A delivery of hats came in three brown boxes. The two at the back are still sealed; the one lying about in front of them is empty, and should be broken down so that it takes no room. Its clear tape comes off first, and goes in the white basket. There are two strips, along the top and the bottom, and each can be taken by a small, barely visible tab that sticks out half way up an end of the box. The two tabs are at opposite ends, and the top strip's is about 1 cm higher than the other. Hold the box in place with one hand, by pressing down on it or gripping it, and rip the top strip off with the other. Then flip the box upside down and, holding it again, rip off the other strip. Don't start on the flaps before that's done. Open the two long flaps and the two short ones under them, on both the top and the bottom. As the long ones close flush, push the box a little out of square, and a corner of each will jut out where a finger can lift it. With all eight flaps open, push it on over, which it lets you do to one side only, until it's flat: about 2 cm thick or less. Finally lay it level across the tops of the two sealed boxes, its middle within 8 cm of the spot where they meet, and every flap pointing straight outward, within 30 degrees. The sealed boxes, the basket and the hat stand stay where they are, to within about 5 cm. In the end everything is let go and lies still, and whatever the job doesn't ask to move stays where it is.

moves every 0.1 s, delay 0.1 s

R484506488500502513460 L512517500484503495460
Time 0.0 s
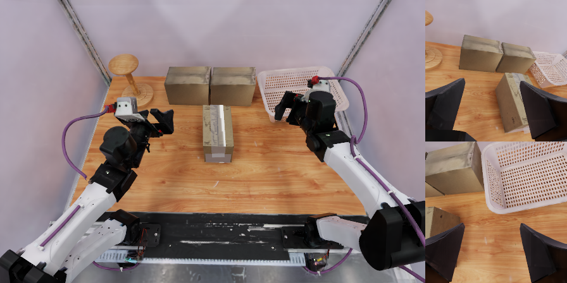C559 R565661380494538592597523497087 L456643363518498598594472482086

R469511477500504526460 L525534499469506489460
R456517466501505534460 L535534500460508486460
R450511463503505537487 L542528501459510483460
R452505467505506538491 L543523498460510483460
R455503469506507538500 L543521495461510482471
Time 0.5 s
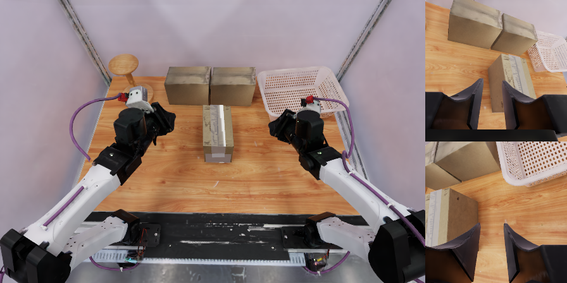C559 R550672366482540590586550495037 L465654366525535590590457492006

R455502471506508539500 L543515494462510481494
R455500471506508540500 L543513495462510481500
R454496472506508542500 L543514496461510482500
R455493472506508543500 L541513495461510482500
R455494476504508544500 L539511497462509482500
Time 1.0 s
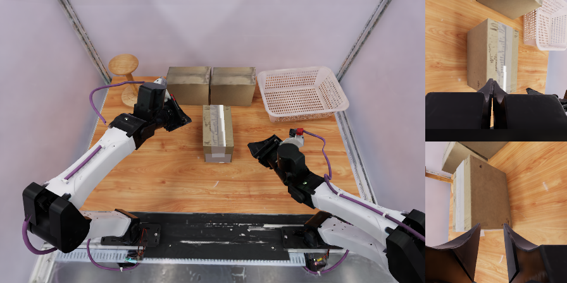C559 R531682349468532589560580492037 L481662368542564564580441507000

R455497480501507544500 L538509498463509482500
R458500489497508541500 L534510502469507484500
R459500494495508540500 L531511505474506485500
R463497500495507536500 L521514503484504489500
R466498502495506531500 L513514504493502493500
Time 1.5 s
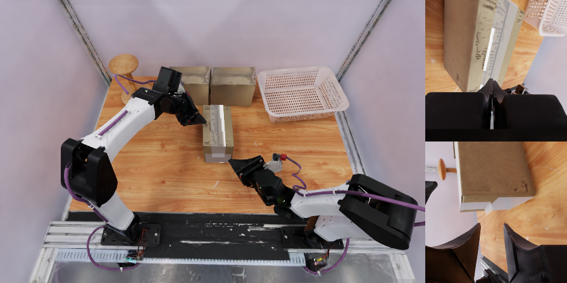C559 R514694340460530587530594481037 L492672372555576534572436525000

R473494504498505524500 L507510500498501495500
R476490505500504518500 L504509499499501496500
R483485506502504513500 L503505499499501496500
R490484506502503509500 L504498501500501496500
R494484506503503507500 L504495502501501496500
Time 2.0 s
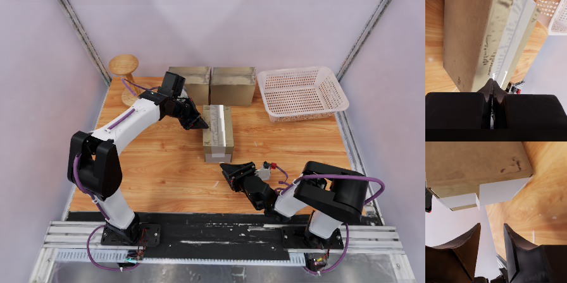C559 R508698340458529586515596475037 L492677371556577531572436528000

R495486505503503505500 L504496502501501496500
R495487505503502505500 L504496502501501497500
R495488505503502504500 L503496501500501497500
R495489504502501504500 L503496501
R497493502 L502497501
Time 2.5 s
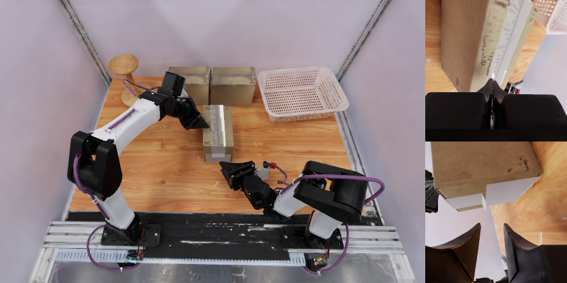C559 R507695341458526587511597476037 L493676371558575531571435527000

R499497500 L501498502
L501498502
L501498501
L500498501
L500497501
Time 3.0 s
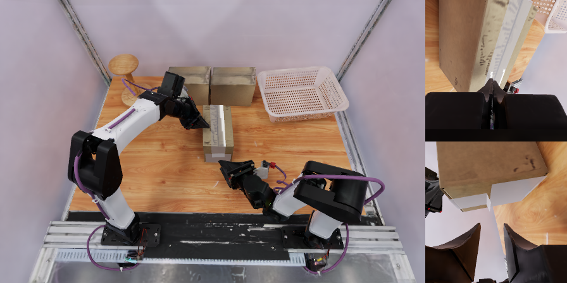C559 R507694341459525587510597477037 L493676371559575531570434527000

L500497501
L500497501
L500497501
L500498501
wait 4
R498502504 L501505503501499500500
R496502508499498498500 L502510506502499500500
R495502512 L501514505
R493502514 L500519502
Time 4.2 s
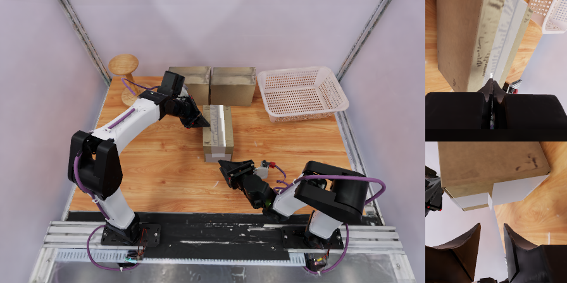C559 R506693342457525587509597477037 L494675373560573533569432525000

R496505514 L496526496497499503500
R497508512499499496500 L494530493495499505500
R497512510499499496500 L491532491493498507500
R497513510499499495500 L487536488492498509500
R497511510499499496500 L485538486491498511500
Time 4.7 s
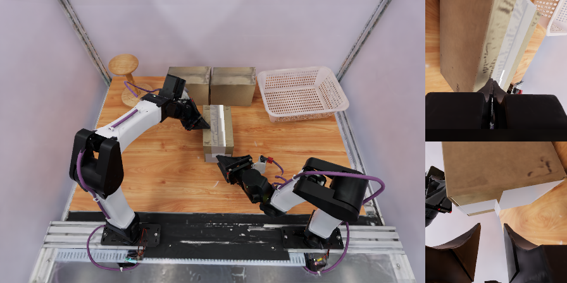C559 R505693345457525587508597476037 L493681372558575531570435527000

R497507510500500497500 L483539485490498512500
R496506511 L482543482489498513500
R496508511500500496500 L479549479487498515500
R497508511500500496500 L477555477485497517500
R498508511500500497500 L475561474484497518500
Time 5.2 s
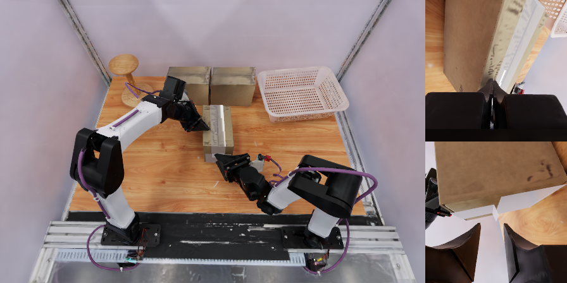C559 R503693348457524587508597477037 L493681372557576531571435528000

R499509509500500496500 L475561474484497518500
R500509507500499496500 L475561474484497518500
R500506506500499497500 L475560474484498518500
R500505505 L475561474484498518500
R500505505 L475561474484498518500
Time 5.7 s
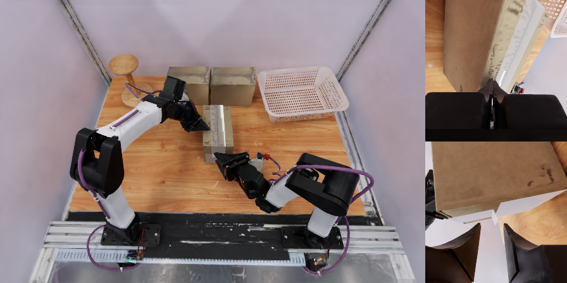C559 R503694349457525587509597476037 L493681372557576531570435528000

R500505505 L475560474484498518500
R500505504 L475560474484498518500
R500504502 L475560474484498518500
L475560474484498518500
L475560474484498518500
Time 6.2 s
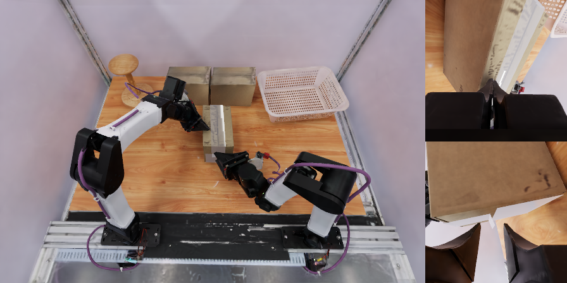C559 R503696350457526586511596476037 L493681372557576531570435528000

L475560474484498518500
L475560474484498518500
L475560474484498518500
L475560474484498518500
L475560474484498518500
L475560474484498518500
L475560474484498518500
R500500500500501500464 L475560474484498518500
R500500500500501500464 L475560474484498518500
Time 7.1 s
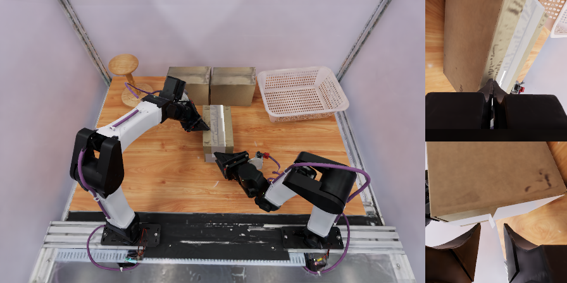C559 R503695350457526586511597477024 L493681372557576531570435528000

R500500500500501500476 L475560474484498518500
L476560473484498518500
L475560474484498518500
R501501501 L475560474484498518500
R503506500498501498497 L475560474484498518500
R505512500496501496497 L476560473484498518500
R507515494491501493497 L476560474484498518500
R508518487486501489497 L475560474484498518500
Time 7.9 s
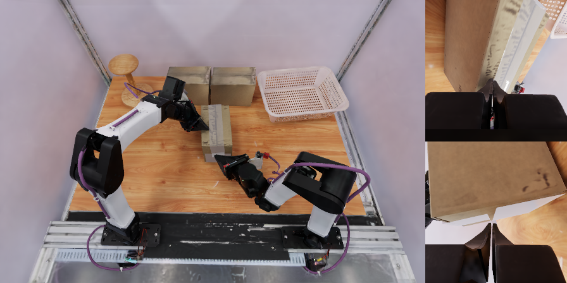C559 R503695350457526587510597476004 L492682372557576531570435529000

R508512483484501488497 L475560474484498518500
R509507482484501488497 L475560474484498518500
R507498484488501491497 L476560474484498518500
R504490487492500494497 L475560474484498518500
R503484490495499496497 L475560474484498518500
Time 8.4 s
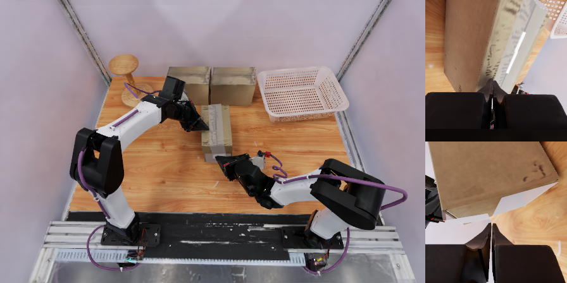C559 R504692347461539583518592465003 L493682372557576531570435529000

R503480492496499497498 L475560474484498518500
R501475495498499499498 L476560473484498518500
R500472497 L475560473484498519500
R499471502499498500498 L475560473484498519500
R499469506500498501498 L474560474484498519500
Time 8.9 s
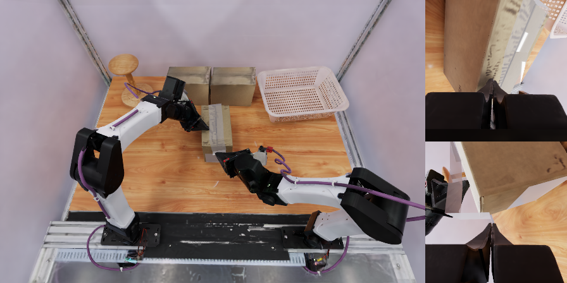C559 R503682347461540583518592465002 L493682372558575531570435529000

R500468511501498501498 L474560474484498519500
R500467514502497501499 L474560474484498519500
R501466517502497501499 L474560474484498519500
R501465518502498501499 L474560474484498519500
R502464520 L474560474484498519500
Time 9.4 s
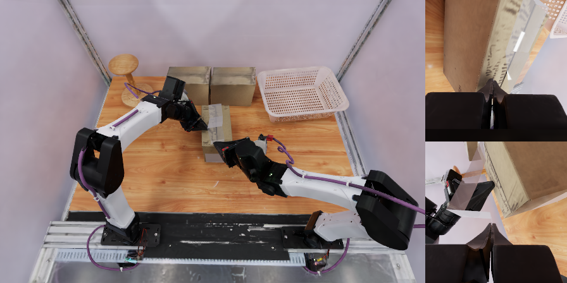C559 R502670353459537583517593467002 L493682372558575531570434528000

R502463521502498501499 L474560474484498519500
R502463524 L474559475484497519500
R501463526502498501499 L474559475484497519500
R501462529503499501499 L474559475485497519500
R501469529 L473559475485497519500
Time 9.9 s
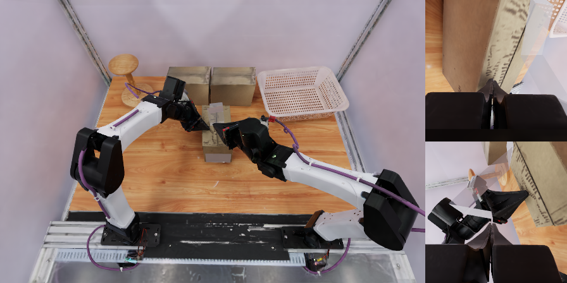C559 R502654364459532585513595471002 L493682372558575531570434528000

R499478523500498498499 L473559475485497519500
R498481520499497498499 L473560474484497519500
R498485513500497499499 L473560473484498520500
R499488510500497499499 L473560473484498520500
R499495504499497499499 L473560473484498520500
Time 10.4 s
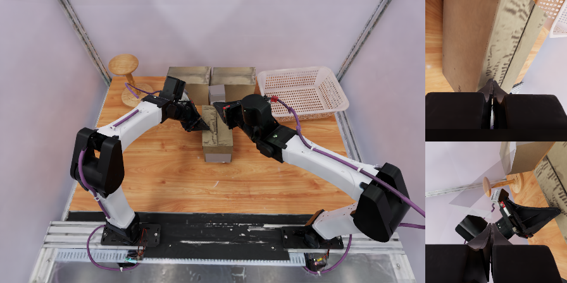C559 R503644373460530587512596473002 L493682372558575531570434528000

R498500500499497499499 L473559475484497519500
R498502498499497499499 L473559475484497519500
R498502498499497499499 L473559475484498519500
R498502498499497499499 L474559474484498519500
R498502498499497499499 L474559474484498519500
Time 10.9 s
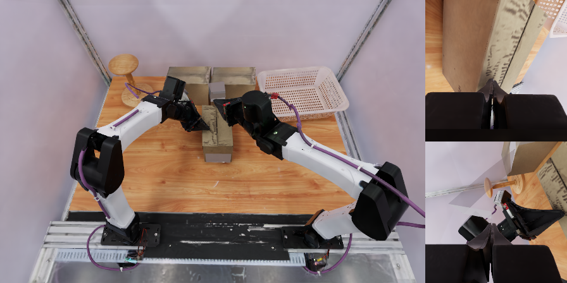C559 R502644374460530587512595472002 L493682372558575531570434528000

R499501498 L474559474484498519500
L474559474485498519500
L474559474484498519500
L474559474484498519500
R500498500 L474559474484498519500
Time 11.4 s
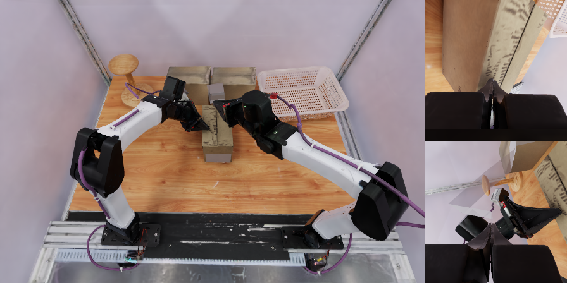C559 R502645374458531585514595472002 L493682372558575531570434528000

R500498500 L474559474484498519500
R501498500 L474559474485498519500
R501498500 L474559474484498519500
L474559474484498519500
L474560474484498519500
L474559474484498519500
L474559474485498519500
L474559474484498519500
L474559474484498519500
L474559474484498519500
L474559474484498519500
L474560474484498519500
L474559474484498519500
L474559474485498519500
R525512506494503484499 L478553477486498517500
R549525512488505468499 L481546480488499514500
R567523521486508459499 L484540482490499513500
R573523523485510456499 L486535484491499511500
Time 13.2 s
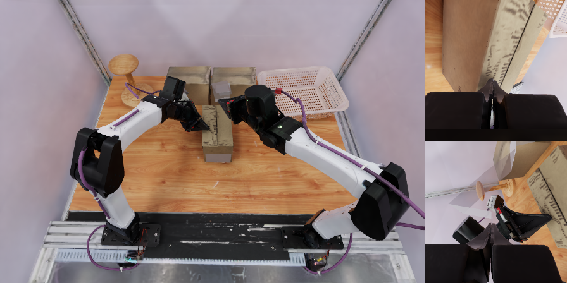C559 R512643378469540586527591467002 L493682372558575531570434528000

R571529522483509455499 L489529486493499509500
R570536521481509455499 L490524489494499507500
R572536521481510455499 L493518491496499505500
R573531522482511455499 L496512494498500504500
R572525522482511455499 L498507495499500502500
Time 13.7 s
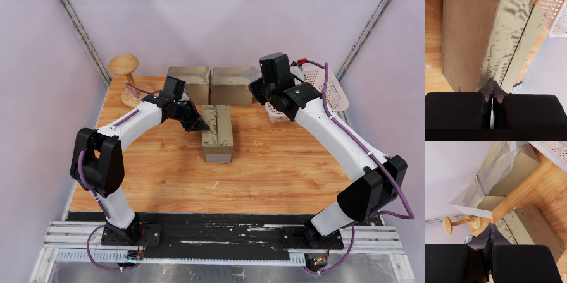C559 R537644391504557582557567452002 L493681372559575531570434528000

R572522523483511456499 L500502496500500501500
R573521523483512456499 L499497497
R574520522483513456499 L499492496
R565523522484513458499 L498484496
R557525522485512460499 L498478496
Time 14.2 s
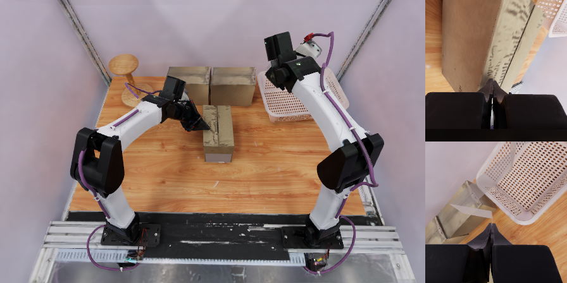C559 R560646405541556572570531436002 L493680373559575531569434528000

R545535520485509469499 L498478497
R536541520487506478499 L498481496501499501500
R528548518489504489499 L497488495
R521552518492502498499 L497493494
R512560516493502502499 L497493494
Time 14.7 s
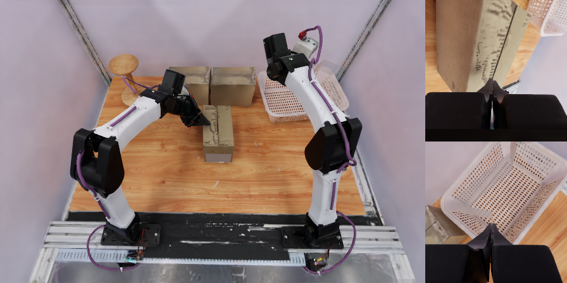C559 R573658413558552562570507429002 L494676374559574532569433527000

R504573514491500505499 L497493495
R498583512489499506499 L497492496
R494587510489499506499 L498492496
R495579507490500506499 L498493496
R497570505492501505499 L498494498
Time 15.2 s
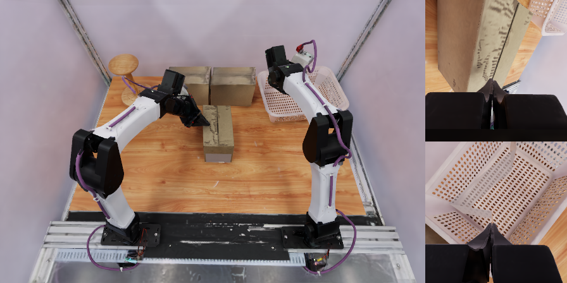C559 R575680418556561557570503429002 L493674373558575532569434528000

R498556503493501505499 L499498499
R499547500494501504499
R500538498495501503499 L501503500
R500533496495502502499 L501503500
R500529495495502501499 L501502500
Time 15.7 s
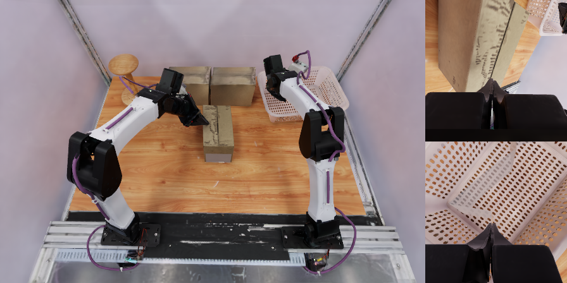C559 R575690420553565555570503429002 L493673373558575533570434528000

R500527494495502500499 L501502500
R500525494496502500499 L501502500
R500521494496501500499 L501502500
R500521494496502500499 L501502500
R500521493496501500499 L501502500
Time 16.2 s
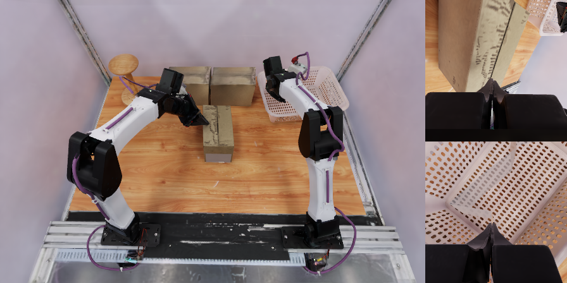C559 R575692420553565554570503429002 L493673373558575533570434528000

R500520493496501500499 L501502500
R500516494496501500499 L501502500
R499509497
R499507497
R499504497
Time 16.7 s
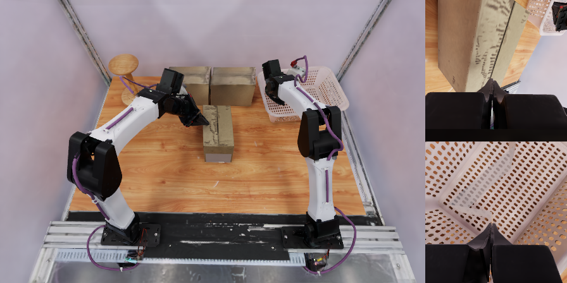C559 R575697419554566552569501428002 L493673372558575533570434527000

R499501497 L500502500
R499500498
R498500498
R499500498
hold
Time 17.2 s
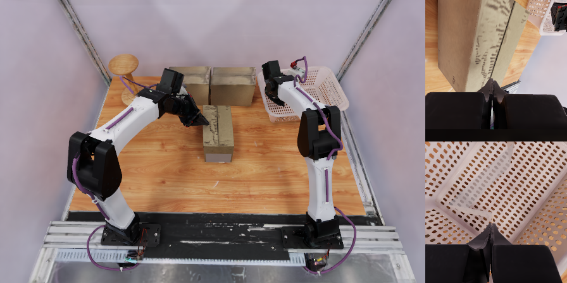C559 R575697419554567551569500427002 L493673372558575533570434527000

hold
R498499501
R498499501
R498499502
R498500502
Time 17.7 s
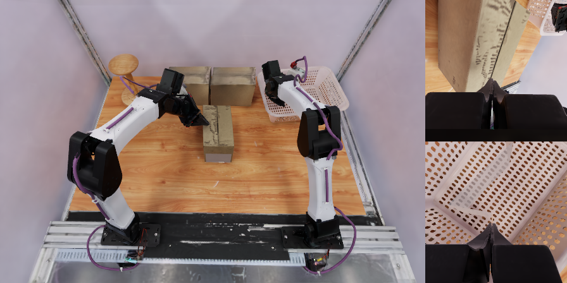C559 R576697418554567550568499427002 L493673372558575533570434528000

R498499502
R499500501
R499499501
R500499501501500500539
R499499501501500500539
R501499501501500499532
R503497501
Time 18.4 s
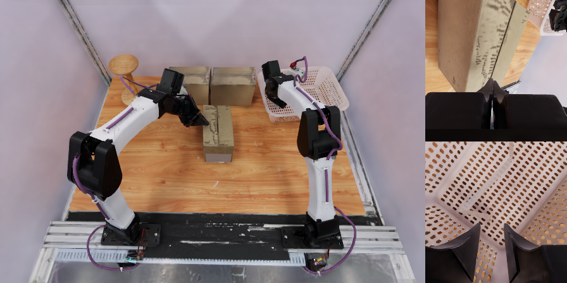C559 R574698418552569551569501428039 L493673372558575533570434528000

R504497501
R504497501
R504497501
R504497500 L500500501501501500500
R505497500 L501500501502502500500
R505489497501501496500 L498499503509508500500
R505478495501501495500 L496498505515513501500
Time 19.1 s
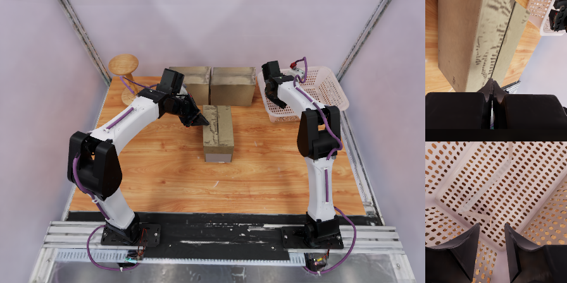C559 R575698418553568551569500427039 L493673373558574533570434527000

R502460494504499494500 L490499506524520501500
R502443494506498493500 L486499505531525502500
R495432492507489492500 L480496506535527502500
R488427491508480490500 L479489506539528501500
R480437485506468488500 L481482507541529500500
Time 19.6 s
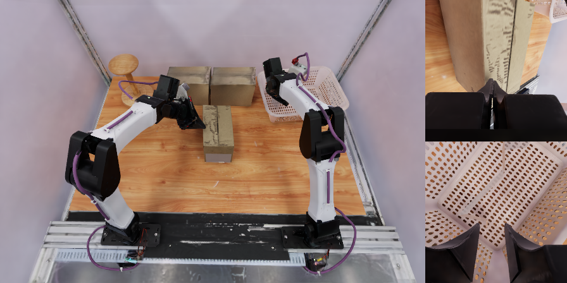C559 R576687416556562555572497431039 L488679373564568535575434493000

R475446484504460486500 L481482506541530500500
R472458482502455486500 L482485506541530500500
R469462482501453486500 L483487505540530501500
R467465481501452487500 L486489503540530501500
R465466480501451487500 L488489503541530501500
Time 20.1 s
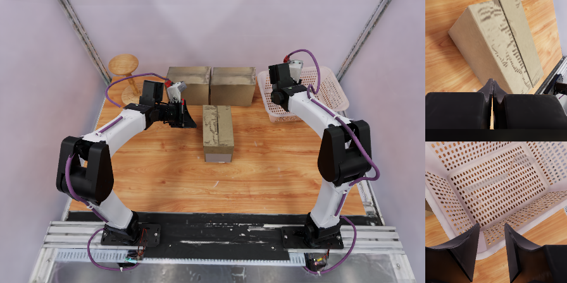C559 R571677404536557574593481469039 L480680376574555537566447447000

R463469481502450488500 L490489504541528501500
R462472481502450488500 L491489506542527501500
R460473485506450488500 L492489508544523503500
R459472489509451488500 L494489508546519505500
R457471491519452487500 L496492506547516506500
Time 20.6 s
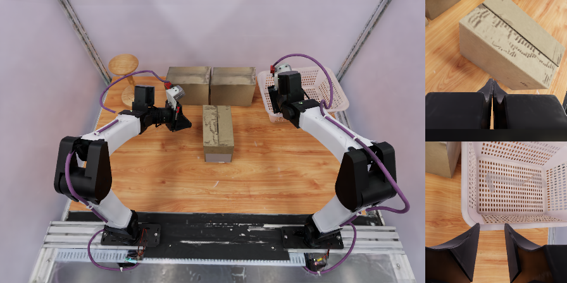C559 R563672395504556583592466518039 L477683377583544536548477416000

R456468492529453486500 L497489506548515506500
R455473489535453486500 L498485508549515506500
R453472489538453487500 L500485508550515506500
R452472491540453488500 L500486507549514506500
R451473490540452488500 L501487506549514506500
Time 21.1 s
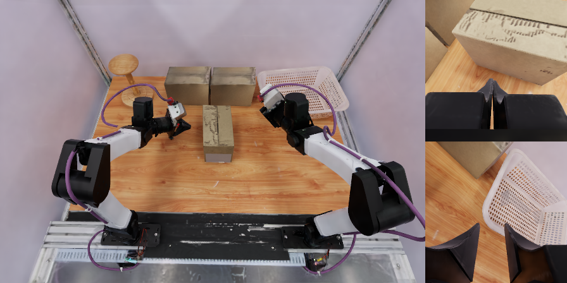C559 R553675387470538587567444548039 L476687378586533540534522409000

R452477487541452487500 L503488505549514506500
R454479485541452487500 L504491505549514507500
R457487484539453487500 L504498503547514507500
R460495481537454486500 L505501501546514507500
R461498479537454486500 L505500500546514507500
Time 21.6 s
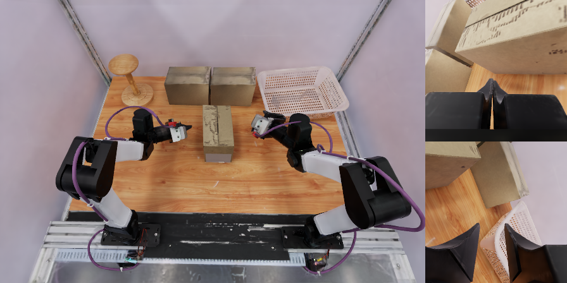C559 R541680382434519572531419550039 L477689378590521539517566426000

R462500476537454487500 L505499499546513507500
R466502479537457488500 L504499499546513507500
R469505480536460489500 L504500498546513507500
R472509484535466492500 L503503498544513507500
R475511489534471495500 L502505497543512507500
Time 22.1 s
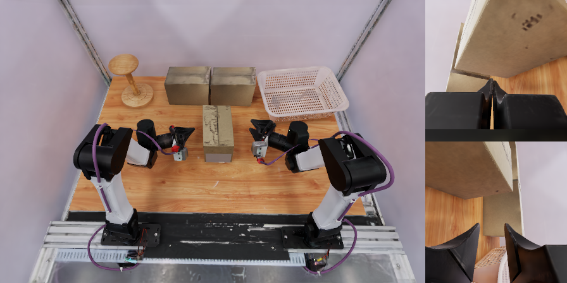C559 R532690377411514544499404529039 L480695378594512533501593462000

R478513493530476497500 L501505497538511507500
R482515495525479498500 L501504499533510506500
R486508497519484499500 L500501502525507504500
R490504498514487500500 L499500505517505502500
R493498497509490501500 L498499504511503501500
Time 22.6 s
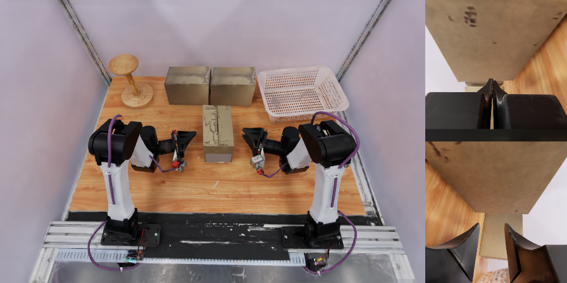C559 R528701377405511530491401509039 L481700377596509526492599493000

R494494497507492502500 L498497503507502501500
R495492497505493502500 L498495503505501500500
R496493497504494502500 L498496503503500500500
R496494497503494501500 L498496503
R496494497502494501500 L498497503
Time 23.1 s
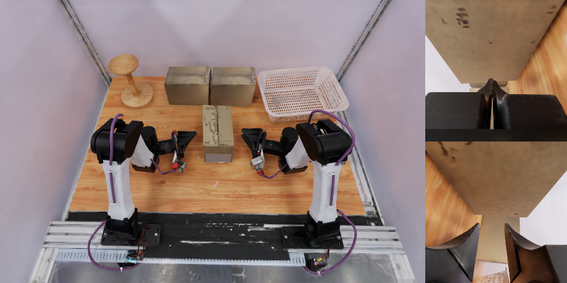C559 R527701376404509528492400504039 L481700377596509525492600498000

R497496497502495501500 L498498503
R498498497500496501500 L498498503
R500500498 L499499501
hold
hold
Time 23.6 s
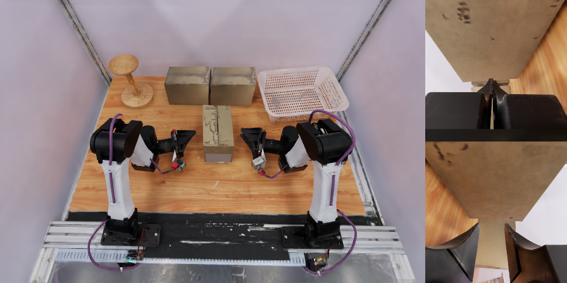C559 R526699376403507523493400501039 L480699378596508526492600500000

hold
R500502501
R500502501
hold
R500502501
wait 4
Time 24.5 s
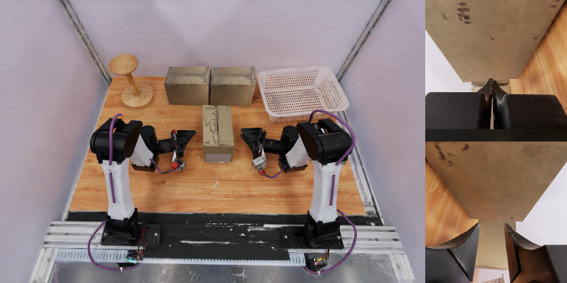C559 R526699376403507523493400502039 L480699378596508526492600500000

hold
R494500497500495501530 L506500498499507499540
R489499493500489503530 L512500496499513497540
R485499492500485503523 L516499498500516496540
R483499491500483504500 L517501499500516496533
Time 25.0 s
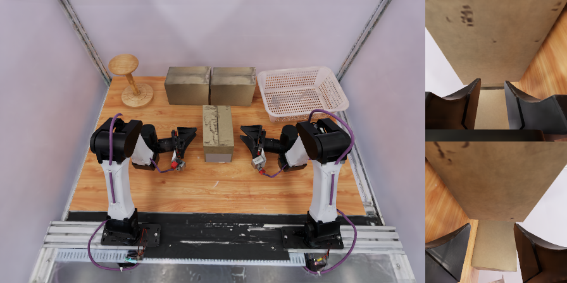C559 R525700377402506519494400501069 L482697378598506518494600502041

R483497491500484504500 L515506498498514497529
R483498491499486504500 L516505497498512498519
R482498489500487503500 L516504496498511498500
R482496489501488503500 L516505495497510498500
R482495488501489502500 L515507493496509499500
